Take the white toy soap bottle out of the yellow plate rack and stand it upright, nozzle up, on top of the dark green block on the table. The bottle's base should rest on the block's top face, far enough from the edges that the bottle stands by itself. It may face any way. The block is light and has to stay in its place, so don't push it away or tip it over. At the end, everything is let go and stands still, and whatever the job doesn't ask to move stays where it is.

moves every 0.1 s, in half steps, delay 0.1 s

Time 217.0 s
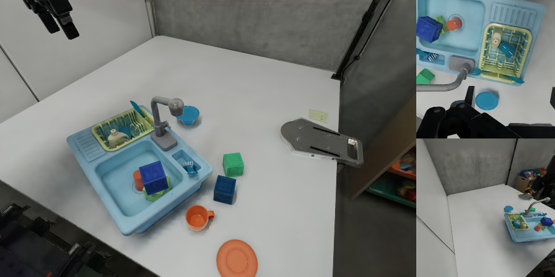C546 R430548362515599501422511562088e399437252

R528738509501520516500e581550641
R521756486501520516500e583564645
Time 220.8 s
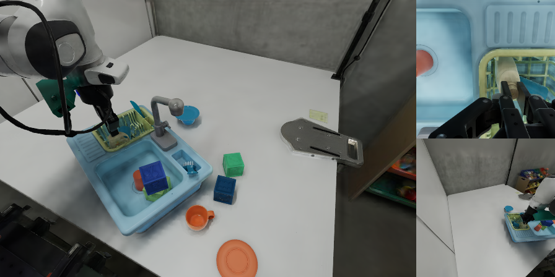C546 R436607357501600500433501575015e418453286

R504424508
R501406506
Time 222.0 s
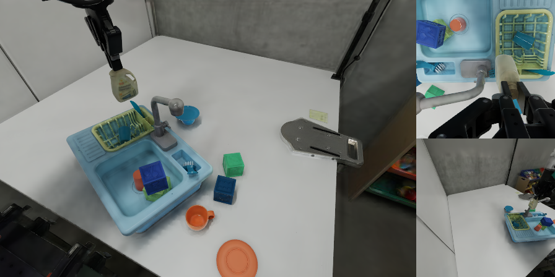C546 R454554362504600499435504576015e409439262

R597404570504494508490
R599408574503494510490
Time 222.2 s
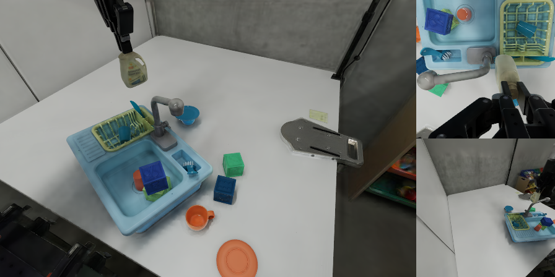C546 R460547364505600499435504576015e410439262

R571446565503494510490
R541482555503494510490
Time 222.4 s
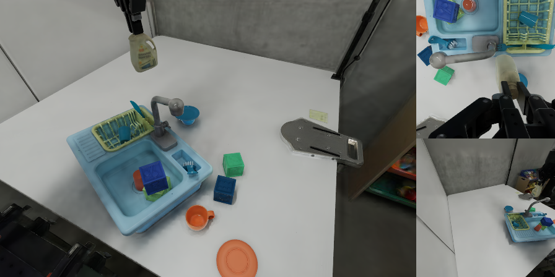C546 R468537367505600499435504576015e412440263

R516510545501494508490
R503522538501494508490
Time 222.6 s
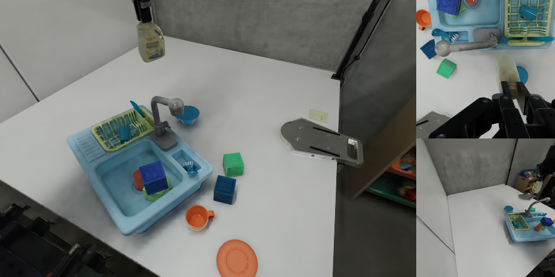C546 R470536368504600499435503576015e413441264

R500520536502494507490
R499516534502494507490
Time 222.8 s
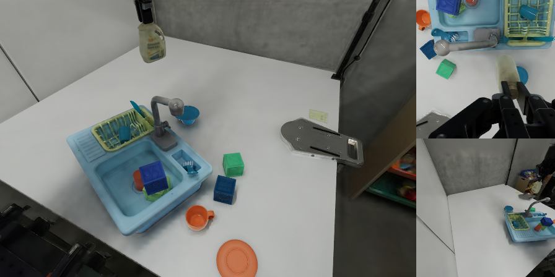C546 R470537369503600499435503576015e414441266

R498514529502496507490
R498510522
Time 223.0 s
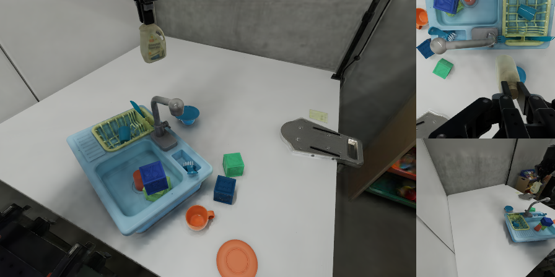C546 R470538371502600499434502575015e415442267

R499506512
R499500504
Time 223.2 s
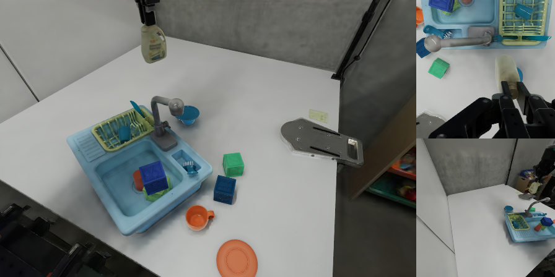C546 R471539372501600500434501575015e416443268

R498496499
R498496496
